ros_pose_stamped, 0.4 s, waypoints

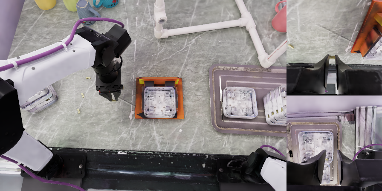R 150 -442 160, -4 -66 -75, -100 5 0, 30. L 222 126 66, 0 -2 -100, 6 -100 2, 16. Camera -2 7 706, 34 3 -94, 3 -100 -2
right_pose: {position: {x: 0.1497, y: -0.4419, z: 0.1597}, orientation: {x: 0.643, y: -0.678, z: 0.245, w: 0.259}}
right_gripper: {position: 0.0304}
left_pose: {position: {x: 0.2224, y: 0.1256, z: 0.0662}, orientation: {x: 0.999, y: 0.031, z: -0.002, w: 0.011}}
left_gripper: {position: 0.0158}

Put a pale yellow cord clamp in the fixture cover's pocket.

right_pose: {position: {x: 0.1495, y: -0.4417, z: 0.1596}, orientation: {x: 0.644, y: -0.678, z: 0.244, w: 0.259}}
left_pose: {position: {x: 0.1958, y: -0.0355, z: 0.0795}, orientation: {x: 1.000, y: 0.007, z: -0.020, w: 0.003}}
left_gripper: {position: 0.0082}
